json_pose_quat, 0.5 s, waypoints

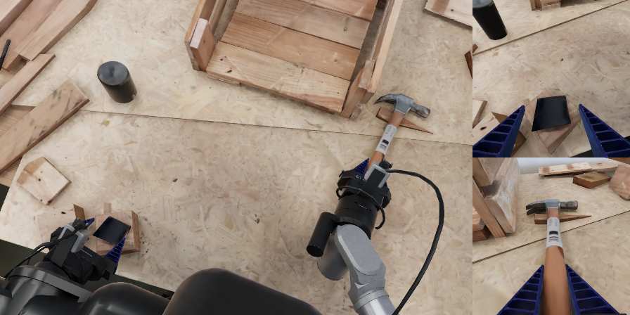R 512 -211 29, 89 -11 -44, -12 -99 0, 32. L 135 293 130, 76 -13 -64, -17 -99 0, 79. Camera 149 4 1120, 23 9 -97, 36 -93 0
{"right": {"position": [0.512, -0.211, 0.029], "rotation": [0.031, 0.848, -0.052, 0.527], "gripper": 0.032}, "left": {"position": [0.135, 0.293, 0.130], "rotation": [0.037, 0.901, -0.078, 0.425], "gripper": 0.079}}

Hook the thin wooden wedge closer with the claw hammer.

{"right": {"position": [0.444, -0.204, 0.022], "rotation": [0.040, 0.845, -0.058, 0.529], "gripper": 0.000}, "left": {"position": [0.135, 0.294, 0.131], "rotation": [0.034, 0.901, -0.081, 0.424], "gripper": 0.080}}
